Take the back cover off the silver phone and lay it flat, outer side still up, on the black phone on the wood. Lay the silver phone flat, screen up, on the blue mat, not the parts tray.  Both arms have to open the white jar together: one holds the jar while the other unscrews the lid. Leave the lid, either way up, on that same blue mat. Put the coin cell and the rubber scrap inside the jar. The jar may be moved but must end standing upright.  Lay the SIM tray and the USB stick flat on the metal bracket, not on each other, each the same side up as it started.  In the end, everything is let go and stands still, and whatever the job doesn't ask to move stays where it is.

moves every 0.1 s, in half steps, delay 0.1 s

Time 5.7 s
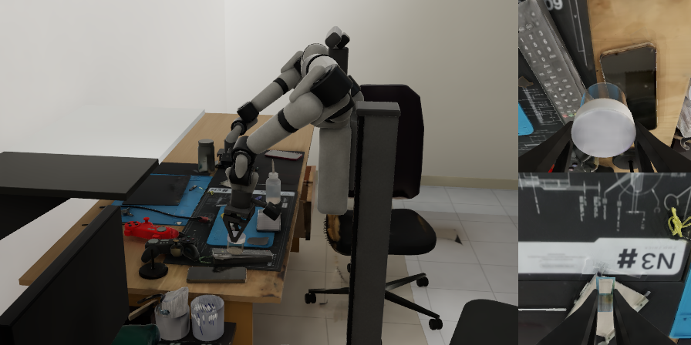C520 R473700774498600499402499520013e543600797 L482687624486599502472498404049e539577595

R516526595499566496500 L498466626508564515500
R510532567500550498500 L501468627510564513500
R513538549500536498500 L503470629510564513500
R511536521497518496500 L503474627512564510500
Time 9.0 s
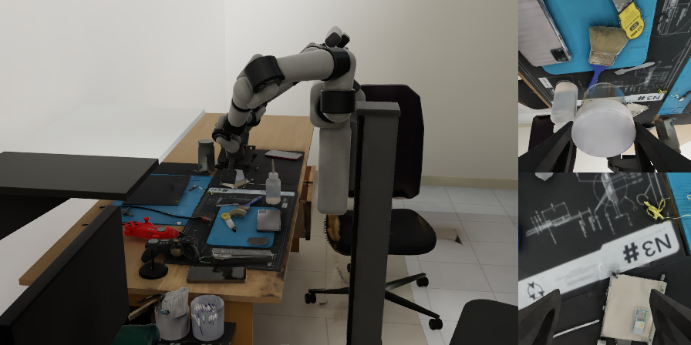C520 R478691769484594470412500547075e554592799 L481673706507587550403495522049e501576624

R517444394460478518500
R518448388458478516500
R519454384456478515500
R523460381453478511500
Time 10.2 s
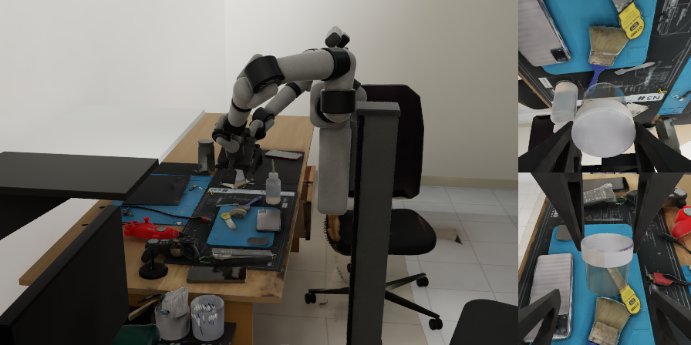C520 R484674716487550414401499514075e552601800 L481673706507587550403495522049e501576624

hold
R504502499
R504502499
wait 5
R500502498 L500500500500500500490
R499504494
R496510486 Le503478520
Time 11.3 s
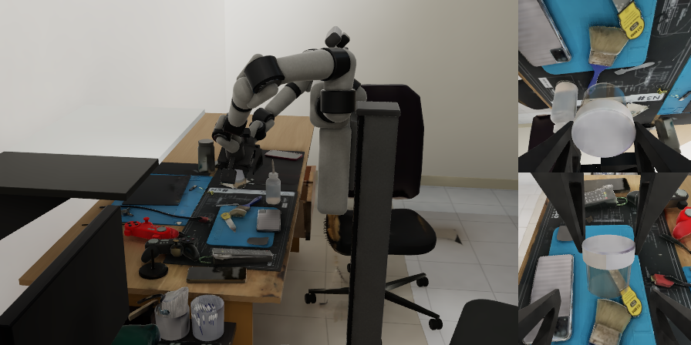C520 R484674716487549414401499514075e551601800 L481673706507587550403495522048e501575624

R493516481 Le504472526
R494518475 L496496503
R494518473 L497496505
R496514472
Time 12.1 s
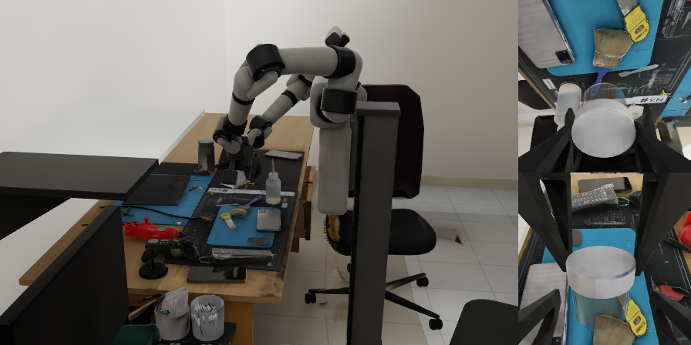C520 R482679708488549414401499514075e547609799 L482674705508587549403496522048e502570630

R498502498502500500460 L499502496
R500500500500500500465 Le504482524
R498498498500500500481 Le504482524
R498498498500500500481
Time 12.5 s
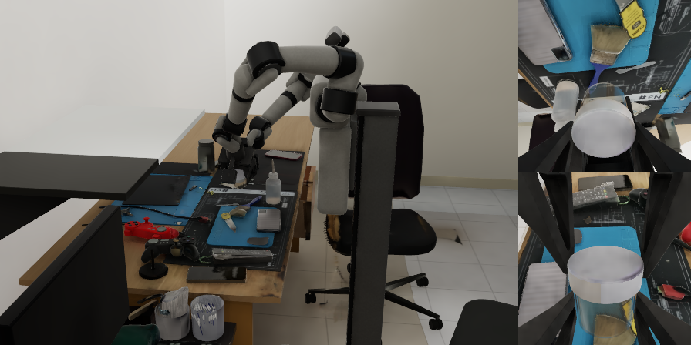C520 R482680708488550414401500514045e546609799 L482673706507586550403495522048e502568632

R498498498500500500481
L498500498499490494490
L498500500499482490490
L500500500497464480490
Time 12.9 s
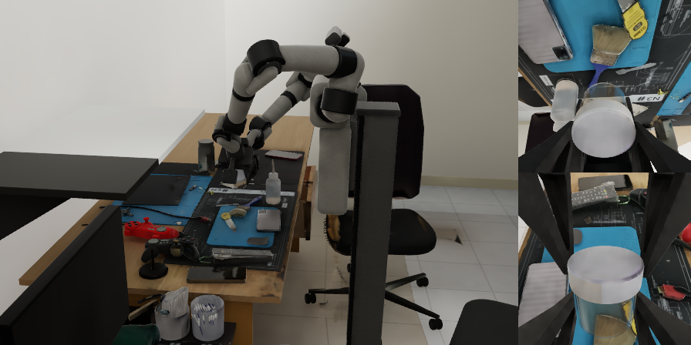C520 R482680707488550414401500514045e546609799 L482673706507586550402498518048e502568633

L502500498494448471490
L500500498494432462490
L500500498494424456490
L500500498494422456490
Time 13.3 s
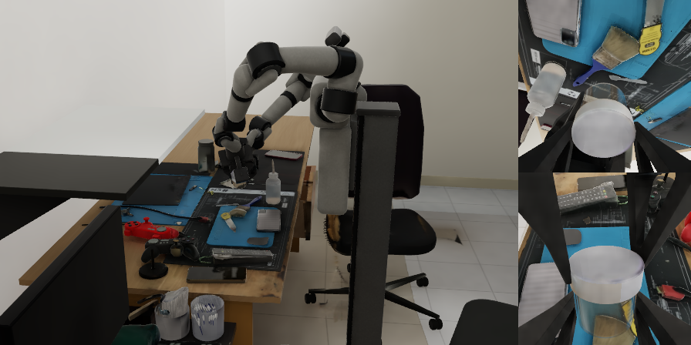C520 R482680707488550414401500514045e546609799 L482673706507587549405521477048e502569630

L502500498494422456490e501524464
L502500500494422456490e503524463
L502500498495422454490
L504500497493422454490
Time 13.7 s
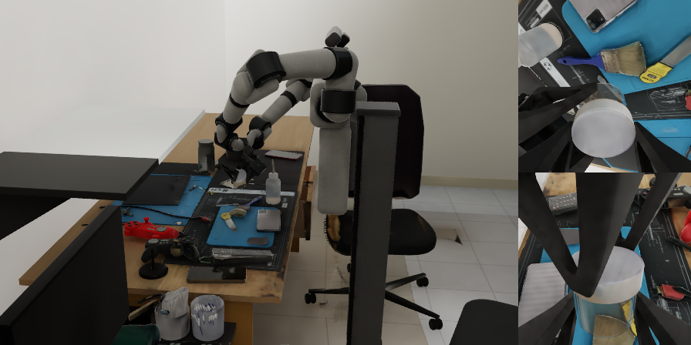C520 R482680707488550414401500514045e546609799 L482673706507587549444544430048e503573624

L502500498494422456490
L502502500494422456490
L502502500493422454490
L502500498494426456490
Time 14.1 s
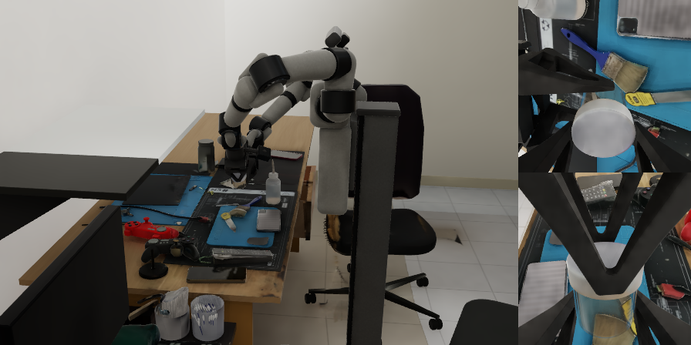C520 R482681708488551415401500515045e546609799 L481673706507587549506549413048e505575620

L504500497494428460490
L503494493496446470490
L503490492496462476490
L501486490498478486490
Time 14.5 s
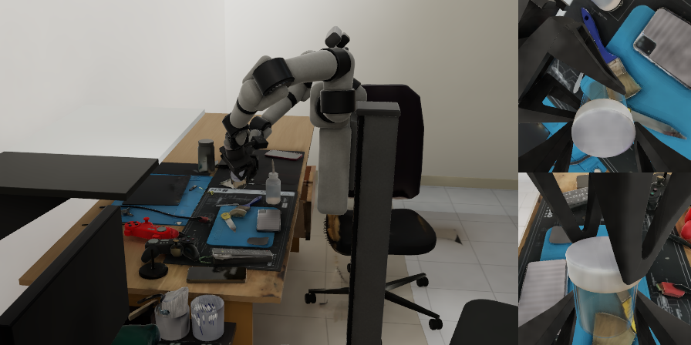C520 R482681708488551415401500515045e546609799 L481672705507586550554539425048e507576616

L501484490497492496490
L503488492
L503490495e510500488
L506494499e507504491
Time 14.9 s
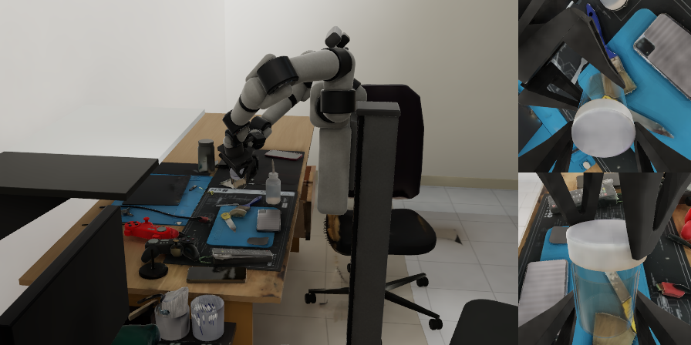C520 R482681708488551415401500515045e546609799 L481669703507587549560536429048e509574615

L508500499
L508504497
L508504499
L508504499
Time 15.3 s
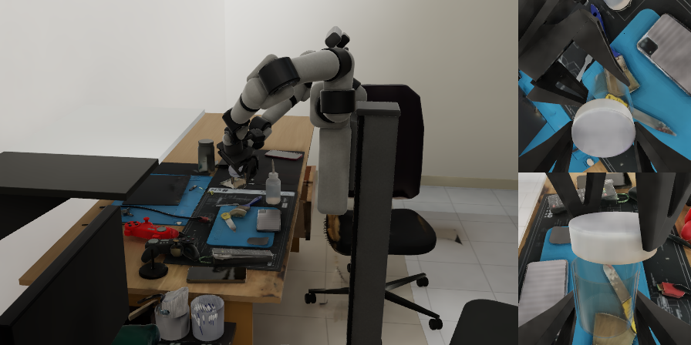C520 R482681708488551415401500515045e546609799 L480668704506586550560537429048e510575613

L508504499
L506504499
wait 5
L501498494
L500498488498502500490
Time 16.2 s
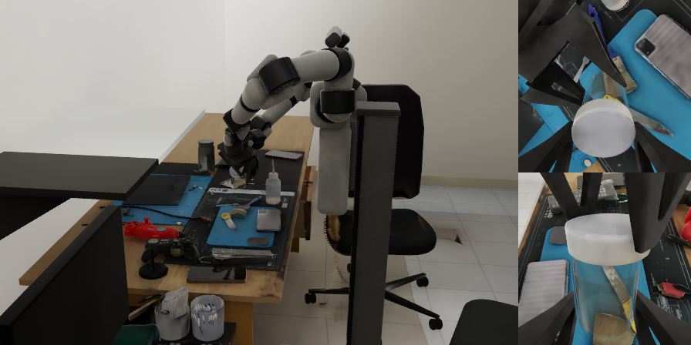C520 R482681708488551415401500515045e546609799 L481668703507587549560536429048e510575613

L499512466488508502490
L494522446481514505490
L489546423473520508490
L487564409467522511490
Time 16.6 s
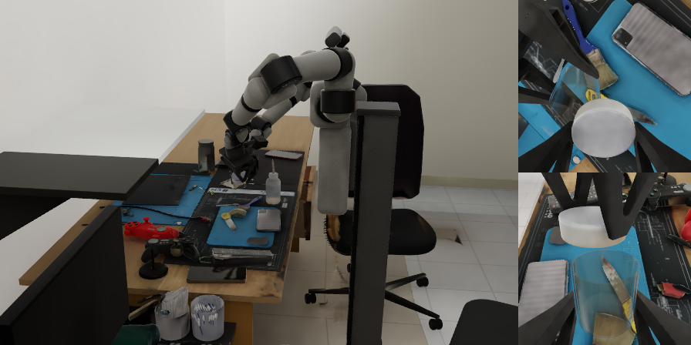C520 R482681708488551415401500515045e546609799 L482673695509591539554529421048e511574613

L491580410465524511490
L495582422469526511490
L491588428471522510490
L498596430473520510490
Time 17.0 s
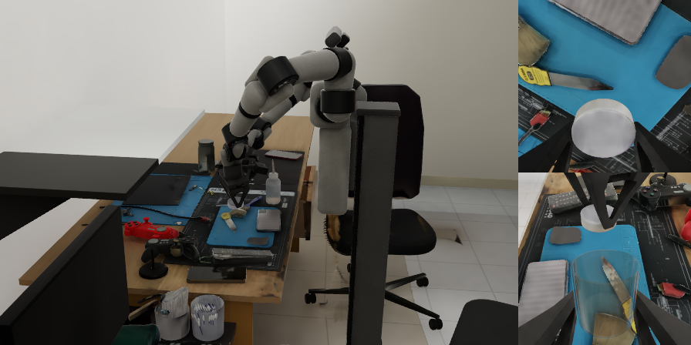C520 R482681708488551415401500515045e546609799 L480689677505599515538512408048e509576615

L496586448481516509490e472548504
L495572464487512508490e477552497
L497554480493506505490
L496540488
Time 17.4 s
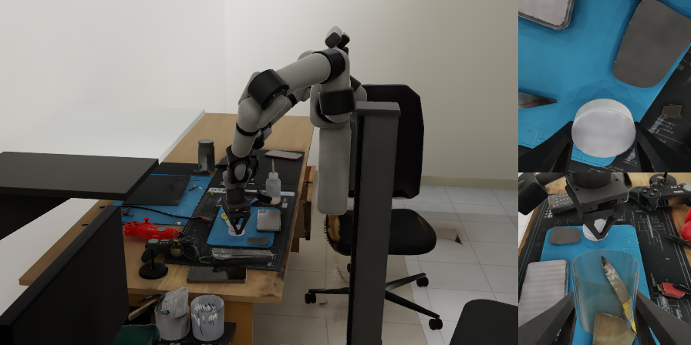C520 R482681708488551415401500515045e546609799 L480705667501600501528501404048e503584616

L496524499
L494514499
L492506501
L492502501e501508494
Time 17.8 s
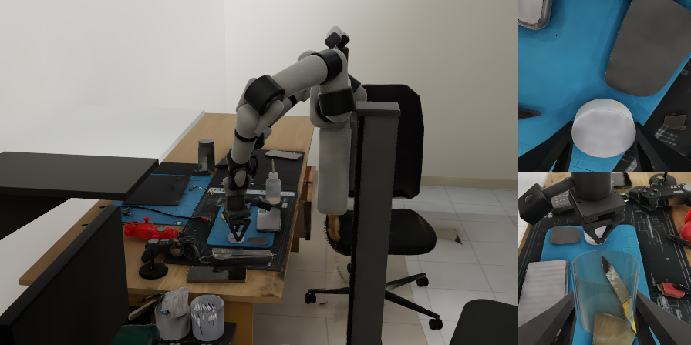C520 R482681708488551415401500514045e546609799 L481709666501600500527499404048e502588617

L492502501e503508493
L494500499
L494500499
L496500501
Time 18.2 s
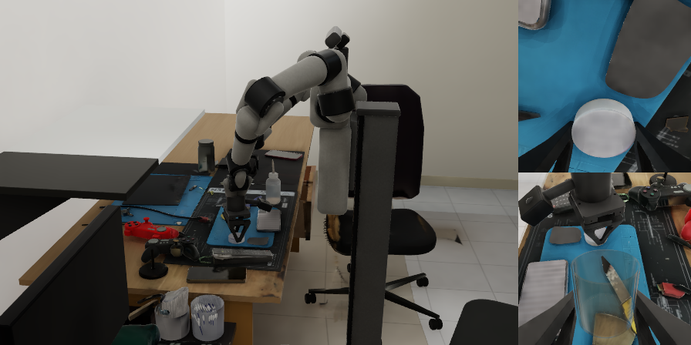C520 R482681708488551415401500515045e546609799 L481710666500600500527500404048e502588616

L496500501
L496500501
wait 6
L496500501500500500514
L496500501500500500513
L496500499500500502509
L504502497
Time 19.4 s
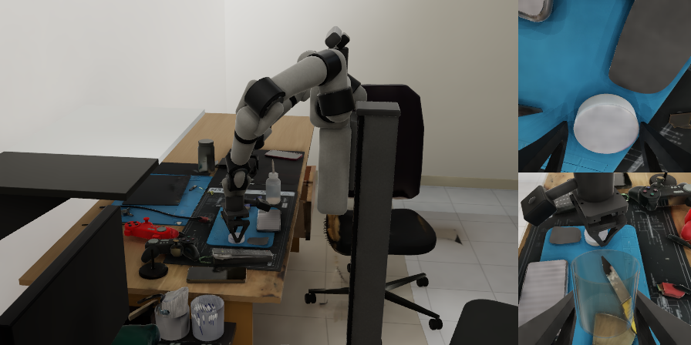C520 R482681708488551415401500514045e546609799 L479710666500600500527500404059e502589616

L504494501
L502488502
L503466510504502499500
L503446518506506501500e525472480
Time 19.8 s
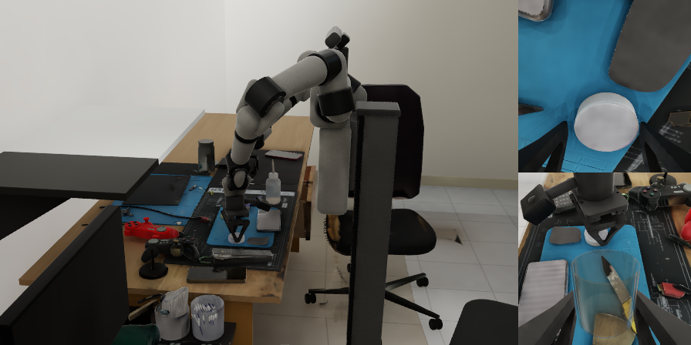C520 R482681708488551415401500514045e546609799 L479708666499600501527501404059e503587616

L503422536514512502505e535462477
L502410552521518505500
L500402567527522506500
L500400579533526505500
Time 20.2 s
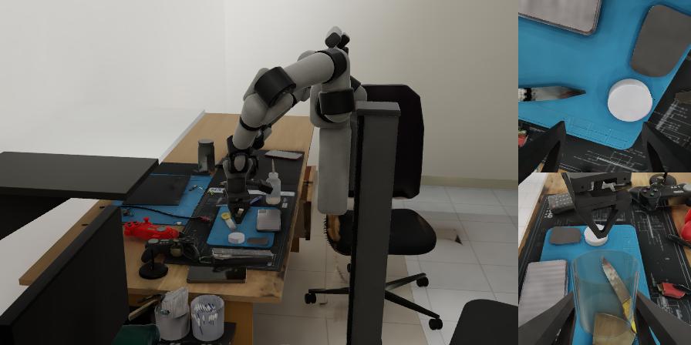C520 R482681708488551415401500514045e546609799 L481693674499599512518512402063e508581613

L501406587535528505500
L503412590537528503500
L509432590536528499500
L510448583532526499500
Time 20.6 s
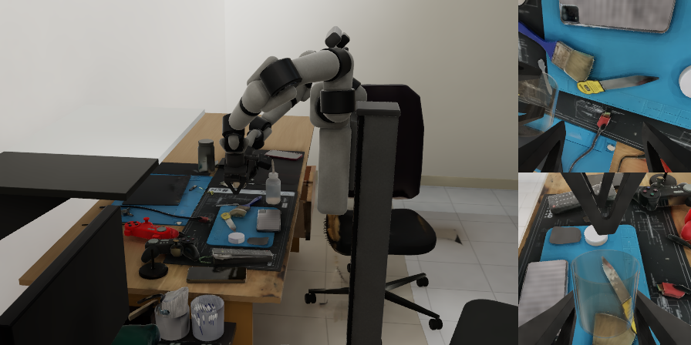C520 R482681708488551415401500514045e546609799 L480675692501593536498536407063e511576613

L510482565522520499500
L509508547514512498500
L509524531506506497500
L507526523
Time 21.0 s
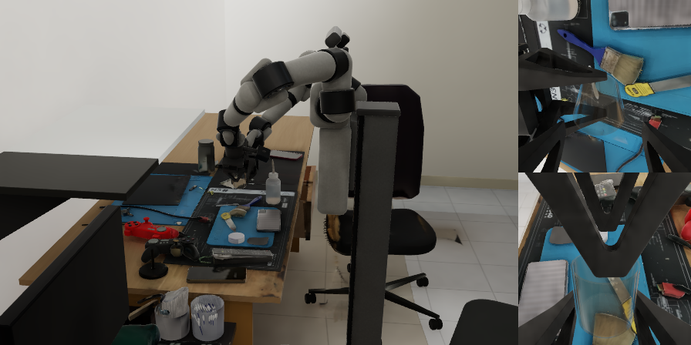C520 R482681708488551415401500514045e546609799 L481671704506587549488549414063e506578615

L502520514
L503514508
L501508504500500500462
L498504502500500500462
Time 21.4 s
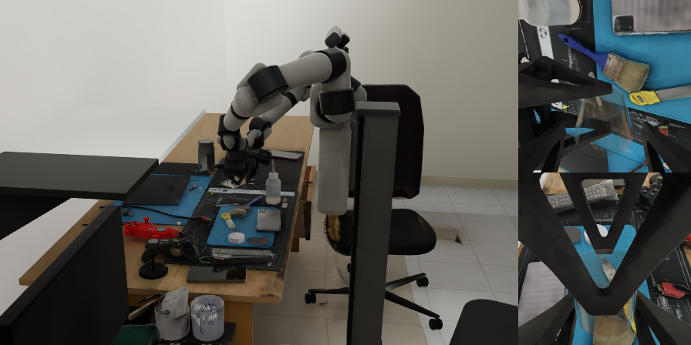C520 R482681708488551415401500514045e546609799 L482674706507587549487550414056e503580617

L498502502500500500476
L500502502500500500484
L500502500500500500484
L500502502502500500484
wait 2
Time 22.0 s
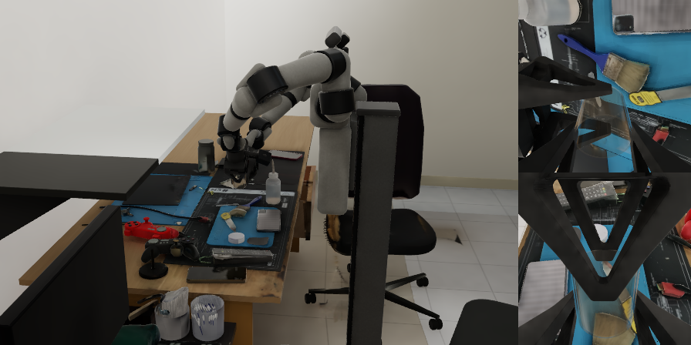C520 R482681708488551415401500515045e546609799 L482675707507587549487550414042e503581617

hold
hold
R500500498498500500526
R500500498498500500526
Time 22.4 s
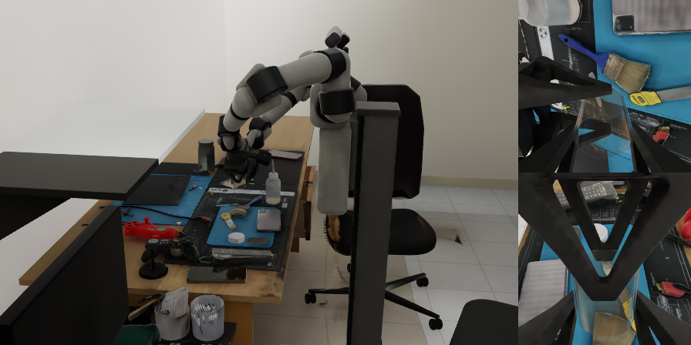C520 R482681708488551415401500515048e546609799 L482675707507587550487550414042e503581617

R502500498500500500520
R500504502
R501500508 L499502492
R502498514 L498506486496500501490
